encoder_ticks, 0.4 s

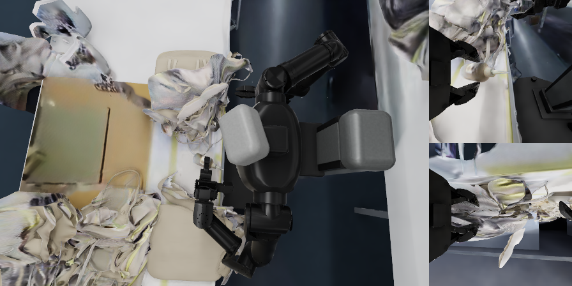R joints 85 -34 0 -114 58 13 -70, 88 -359 158, 100 -1 1, -1 0 100, 46. L joints 1 40 -26 -123 -59 -53 -55, 232 18 83, 4 -61 -79, 11 79 -60, 59. Camera 180 138 1278, 1 -19 -98, -100 -6 0
3011,1659,2052,749,2710,2197,1257,46,2054,2507,1756,651,1379,1445,1418,59

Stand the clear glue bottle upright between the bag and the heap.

3011,1659,2052,749,2710,2197,1257,46,2052,2490,1775,732,1695,1651,1261,41
